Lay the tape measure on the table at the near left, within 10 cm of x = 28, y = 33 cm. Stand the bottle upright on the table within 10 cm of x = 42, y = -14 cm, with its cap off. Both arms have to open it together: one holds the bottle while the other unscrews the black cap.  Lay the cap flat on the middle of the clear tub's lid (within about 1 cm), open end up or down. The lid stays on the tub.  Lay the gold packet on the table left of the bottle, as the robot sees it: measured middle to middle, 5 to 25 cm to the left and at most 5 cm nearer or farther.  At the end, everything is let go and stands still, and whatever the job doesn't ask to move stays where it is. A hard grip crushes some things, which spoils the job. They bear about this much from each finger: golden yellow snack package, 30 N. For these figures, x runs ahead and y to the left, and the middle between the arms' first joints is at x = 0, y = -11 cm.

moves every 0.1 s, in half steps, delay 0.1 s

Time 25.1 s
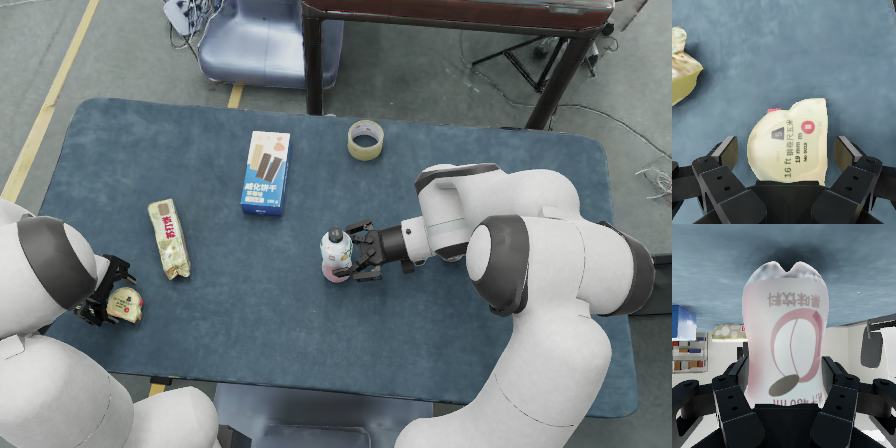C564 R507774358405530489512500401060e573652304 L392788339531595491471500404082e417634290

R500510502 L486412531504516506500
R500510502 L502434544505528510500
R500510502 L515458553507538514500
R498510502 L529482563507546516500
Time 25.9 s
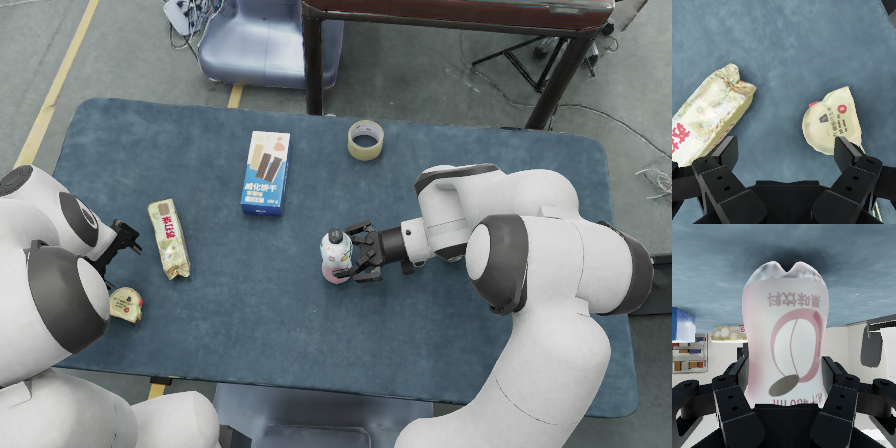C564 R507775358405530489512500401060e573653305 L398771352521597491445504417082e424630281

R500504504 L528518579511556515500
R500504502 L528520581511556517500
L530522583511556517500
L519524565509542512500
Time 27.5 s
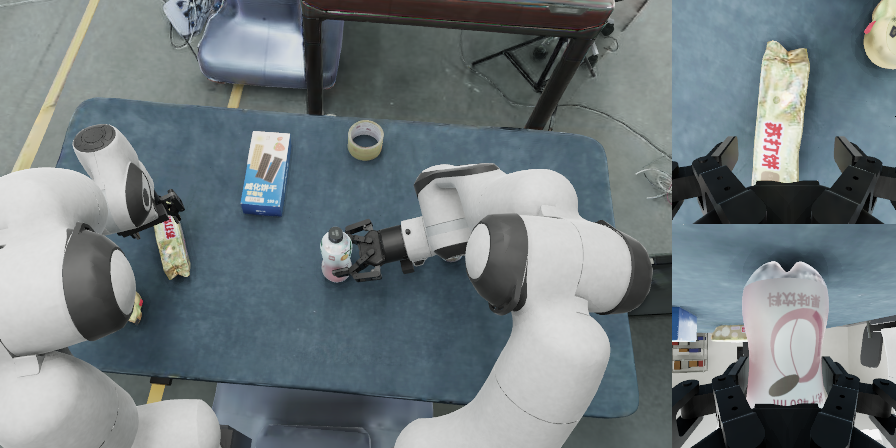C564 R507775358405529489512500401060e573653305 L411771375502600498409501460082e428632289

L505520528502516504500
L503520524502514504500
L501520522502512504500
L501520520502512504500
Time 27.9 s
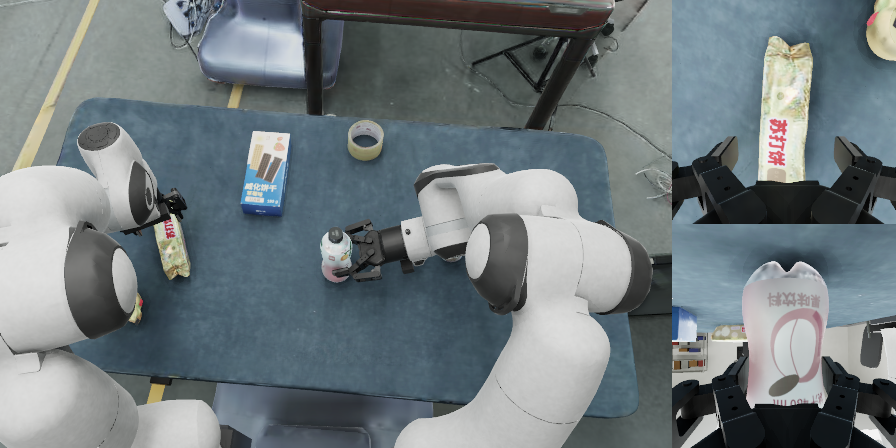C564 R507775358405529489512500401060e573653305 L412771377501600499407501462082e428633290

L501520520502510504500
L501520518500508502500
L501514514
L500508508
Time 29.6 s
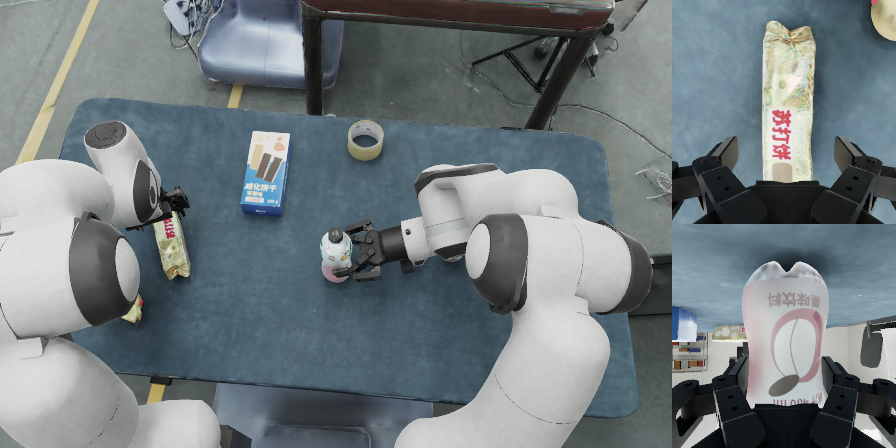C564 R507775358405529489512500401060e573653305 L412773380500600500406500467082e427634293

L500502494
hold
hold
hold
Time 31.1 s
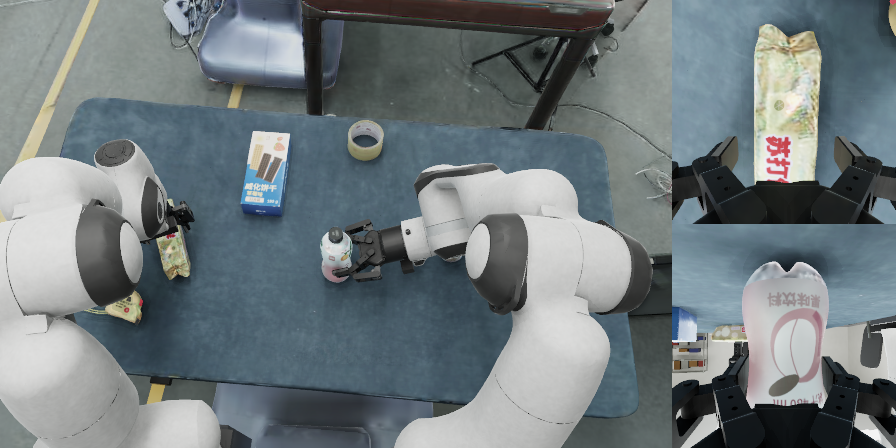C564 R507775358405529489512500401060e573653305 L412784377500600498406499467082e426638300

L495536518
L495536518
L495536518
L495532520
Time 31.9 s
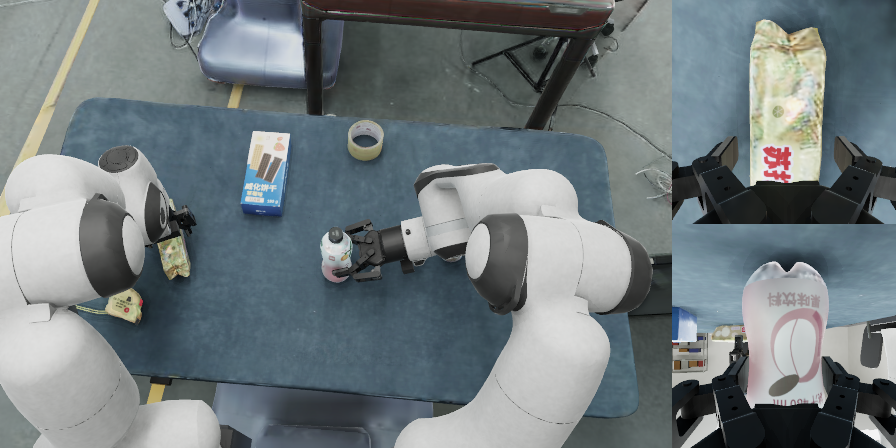C564 R507775358405529489512500401060e573653305 L412788376500600498406499467082e426640303

L495518520
L495516518
L497514512
L498508506
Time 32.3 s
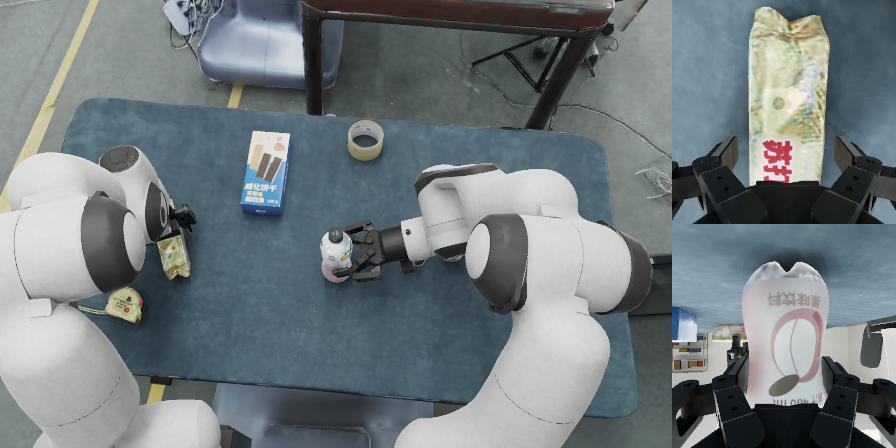C564 R507775358405529489512500401060e573653305 L412790378500600499406500467082e425641305

hold
hold
L502494498
L502494498
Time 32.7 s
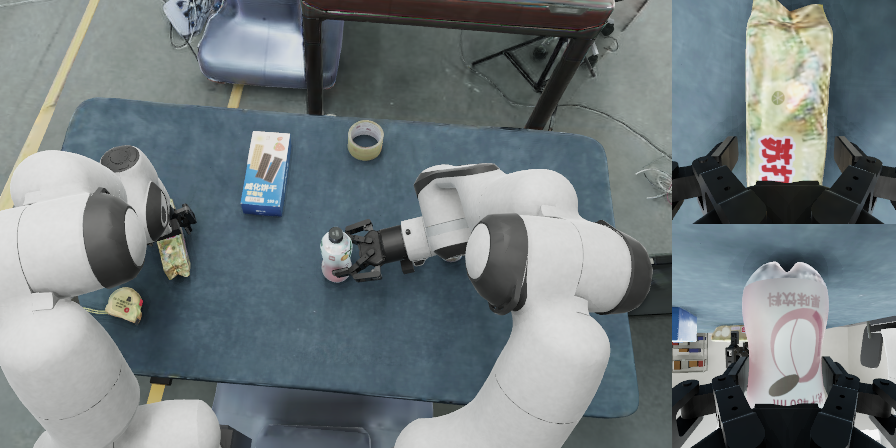C564 R507775358405529489512500401060e573653305 L411791379500600499406500467082e425642306

L502494498
L502494498
L502494498
L502494498
L502494498
L502494498
L502496496
L502498496
L502498494
L502500494
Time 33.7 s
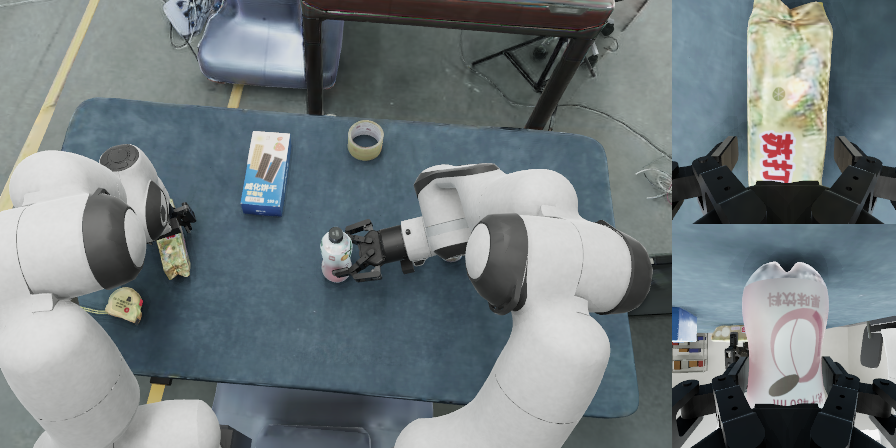C564 R507775358405529489512500401060e573653305 L411790380500600500406500467082e425642306

L502500494
L502500494
L502500496
hold
hold
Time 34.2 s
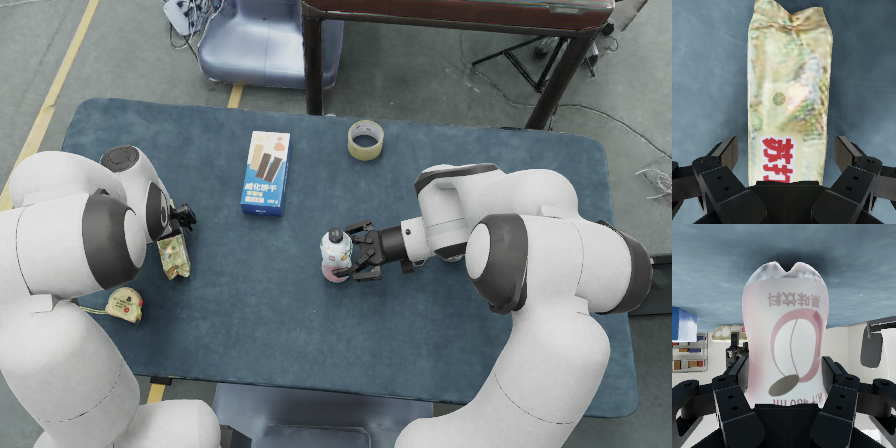C564 R507775358405529489512500401060e573653305 L412791379500600499406500467082e425642306

hold
L500500500500502500472
L500500500500502500472
L500500500500502500472
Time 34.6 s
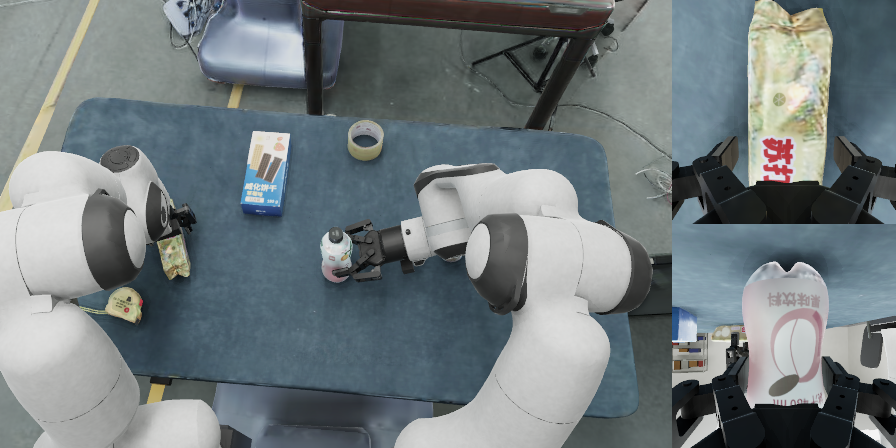C564 R507775358405529489512500401060e573653305 L412790379500600499406500467074e425641305

L498500500500502500486
hold
hold
hold
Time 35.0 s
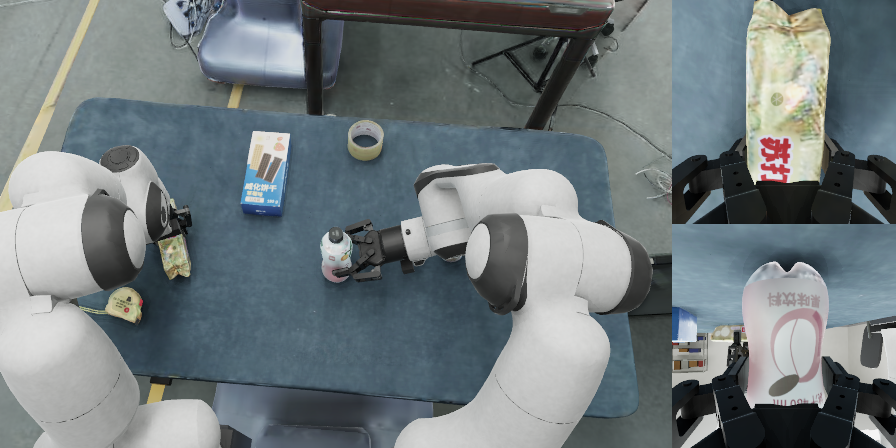C564 R507775358405529489512500401060e573653305 L412790379500600499406500467054e425641305

hold
hold
hold
hold
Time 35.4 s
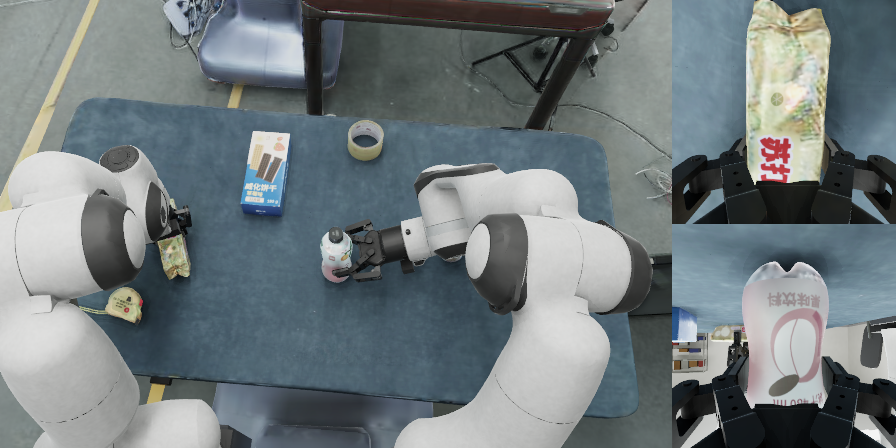C564 R507775358405529489512500401060e573653305 L412790379500600499405500468054e425641305

L500472500
L500444500
L500398500
L500360502
L502382502
L502418500
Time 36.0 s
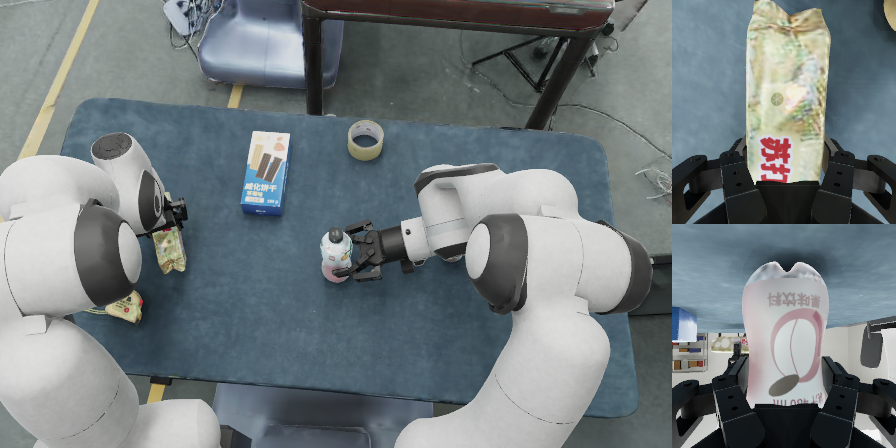C564 R507775358405529489512500401060e573653305 L411779379500600498405500468054e426637298

L504464496
L504496494
L504508496
L502506502
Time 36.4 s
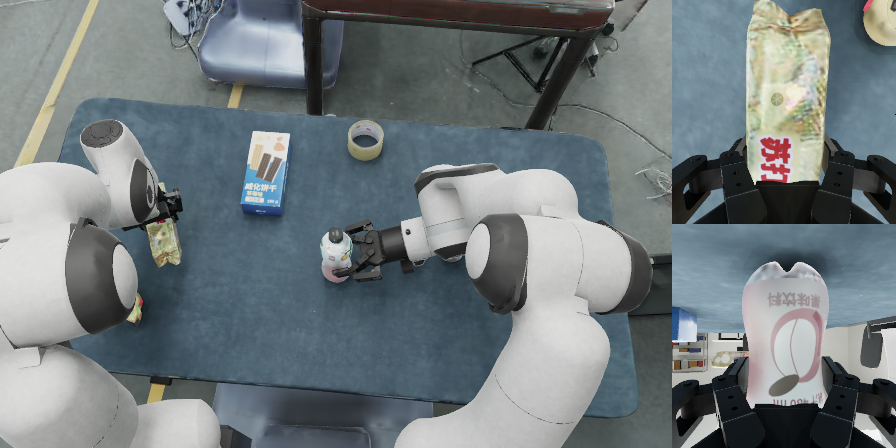C564 R507775358405529489512500401060e573653305 L411771378500600499405500468054e427633291

L500502508
L499500512
L499500512
L499500510
L499500510
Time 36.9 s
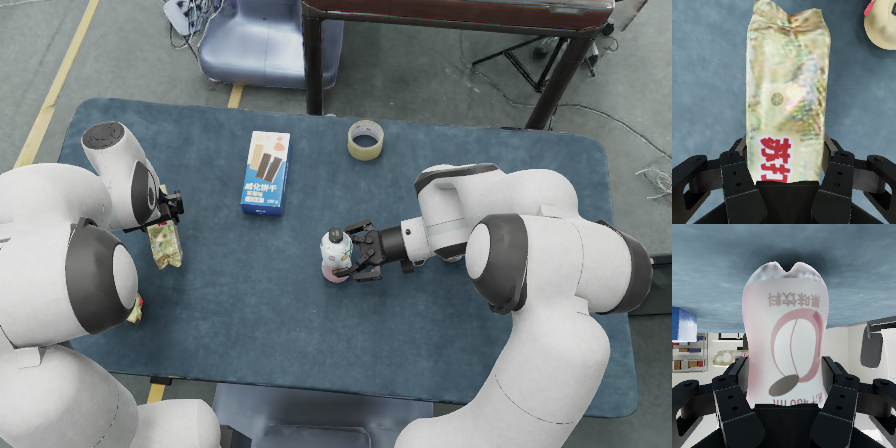C564 R507775358405529489512500401060e573653305 L412772378500600499405500468054e428633291

L498502508
L498502506
L500502504
hold
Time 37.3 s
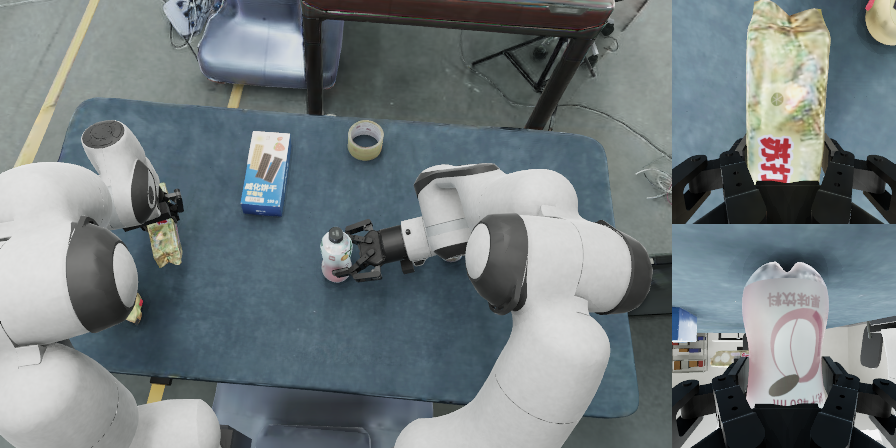C564 R507775358405529489512500401060e573653305 L412772379500600499405500468054e427633292

hold
hold
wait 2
L526500491
L549502481
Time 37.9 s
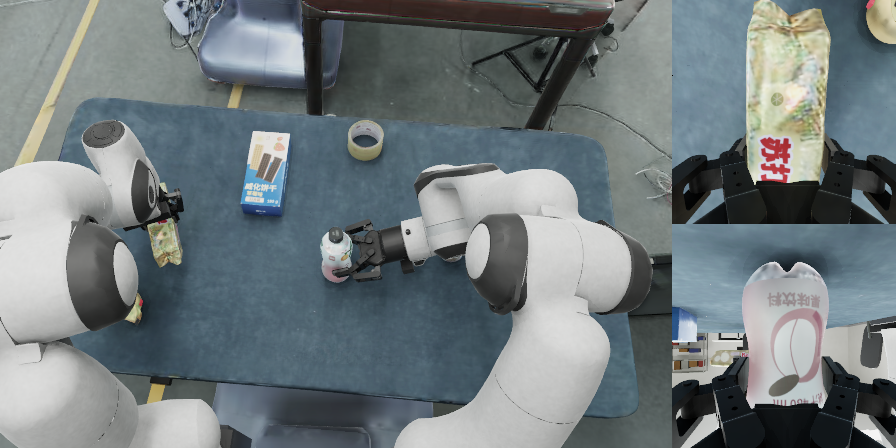C564 R507775358405529489512500401060e573653305 L412772379500600499405500468054e428634292

L577506472
L592506463
L598504457
L598500453
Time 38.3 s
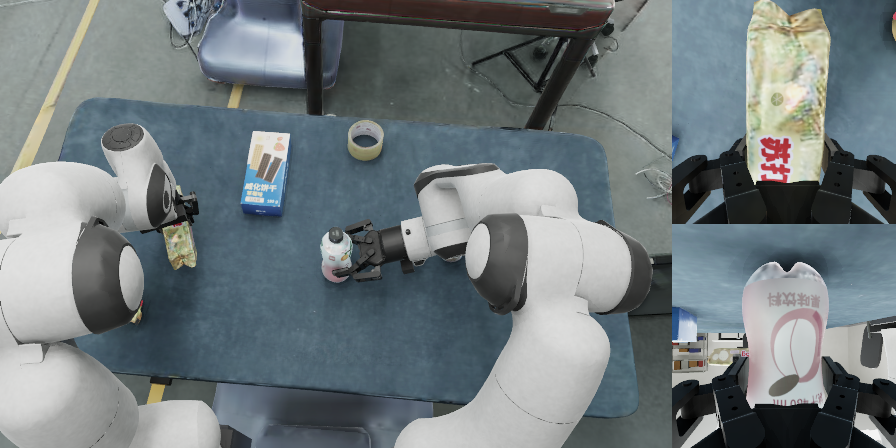C564 R507775358405529489512500401060e573653305 L421774378501600499405500469054e429634292

L594494451
L590492451
L588490449
L588492449502496502500
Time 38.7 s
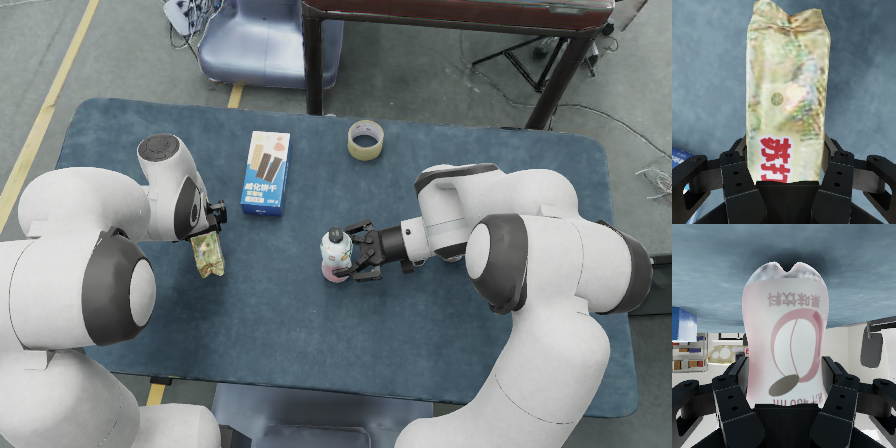C564 R507775358405529489512500401060e573653305 L436776374501600498405500469054e433633291

L586492452502494502500
L588494451502496502500
L588494451
L586496454
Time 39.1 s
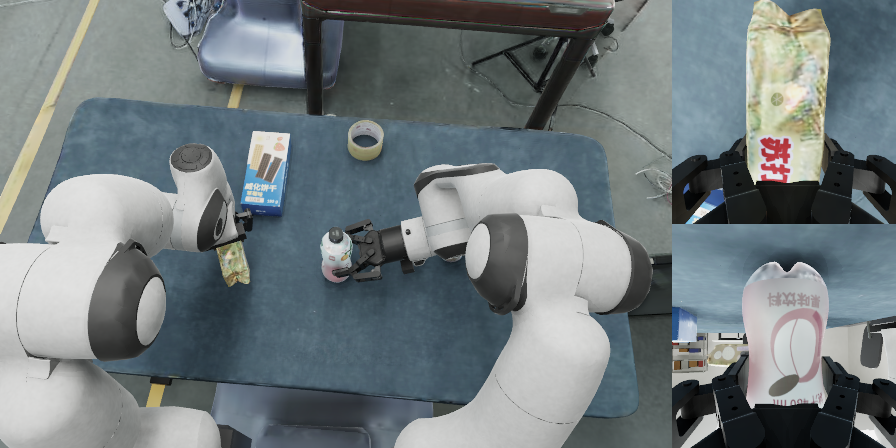C564 R507775358405529489512500401060e573653305 L450777369501600498405500468054e436632289

L582506454
L574516456
L556520463
L537532470
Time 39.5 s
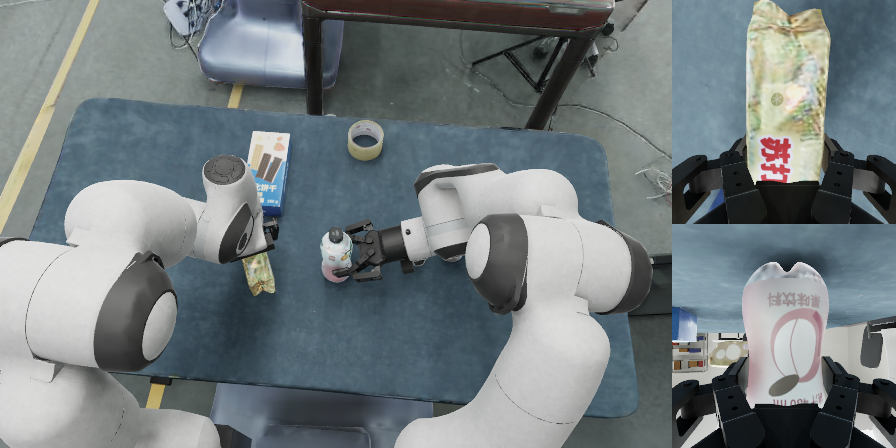C564 R507775358405529489512500401060e573653305 L464778364500600499405500469054e439632289

L521542479
L511546485
L505542488
L503536490
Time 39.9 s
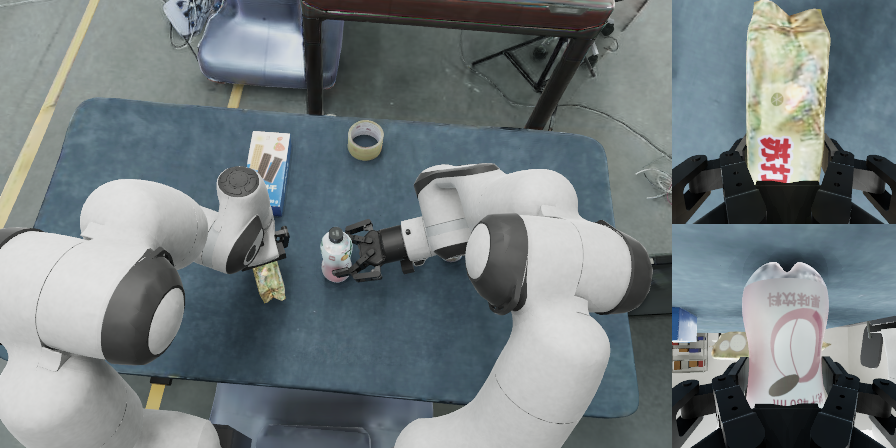C564 R507775358405529489512500401060e573653305 L468783362500600500405500469054e441634292

L500530494
L498524496
L498522498
L498522498
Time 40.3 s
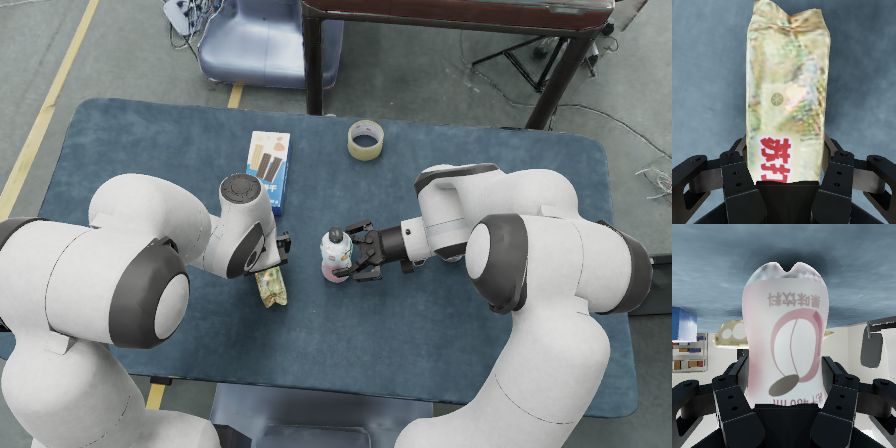C564 R507775358405529489512500401060e573653305 L468787361501600499405500469054e441635295

L498524500
L498520500
L498514500
L498510500
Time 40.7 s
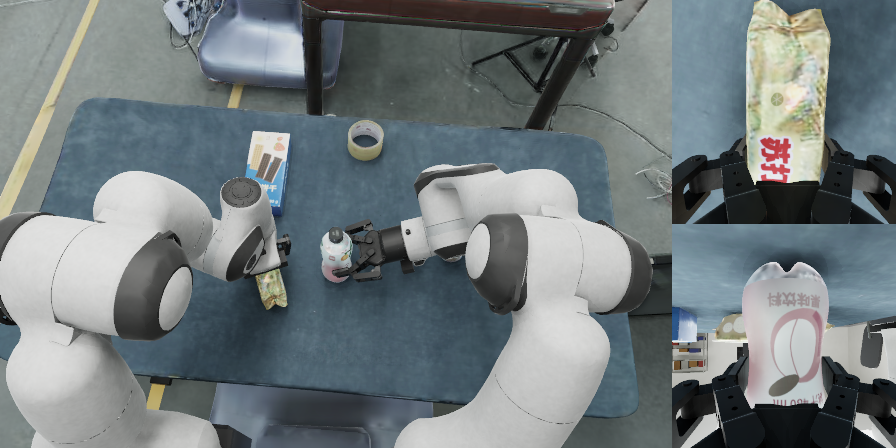C564 R507775358405529489512500401060e573653305 L468789360501600499405500469054e441637298

L498504502
hold
hold
hold
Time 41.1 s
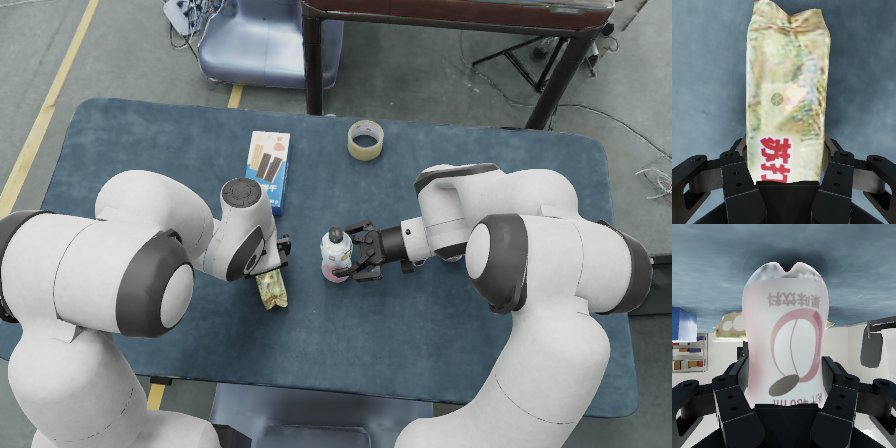C564 R507775358405529489512500401060e573653305 L468790361501600499405500468054e442637298

hold
hold
hold
hold
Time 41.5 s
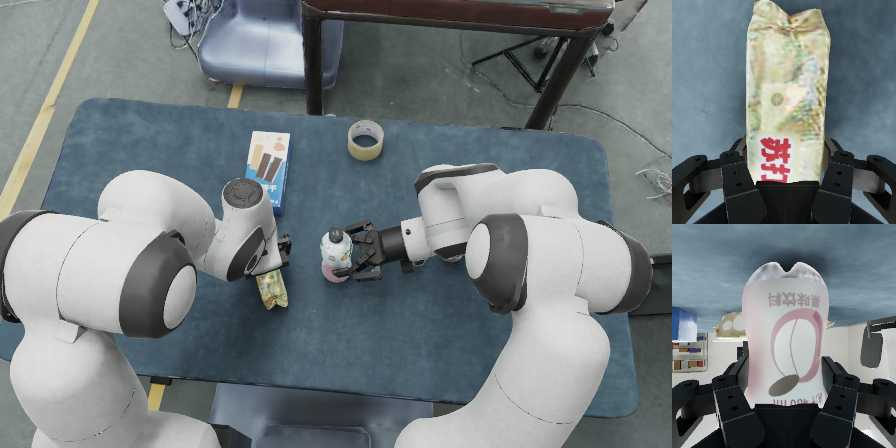C564 R507775358405529489512500401060e573653305 L468790361500600499405500467054e442637298

hold
L500502500500498500518
L500500500500498500518
L500500500500500500518
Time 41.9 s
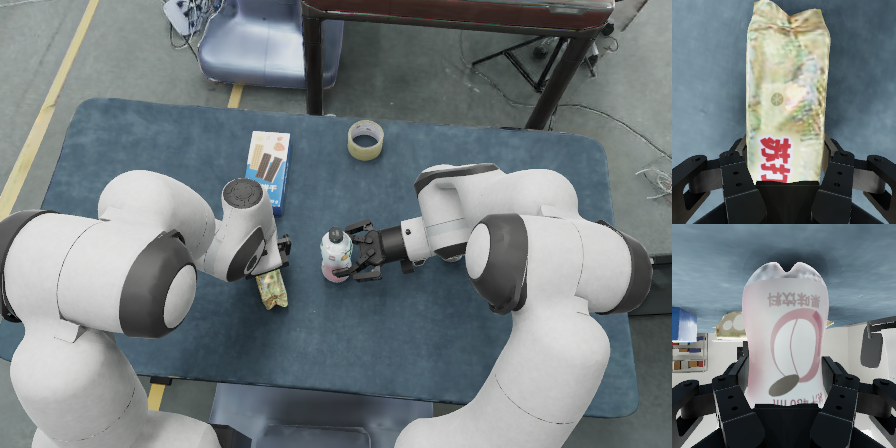C564 R507775358405529489512500401060e573653305 L468790361500600499406500467060e442637298

L500500498500500500507
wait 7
L500476498
L500450498
L504406498
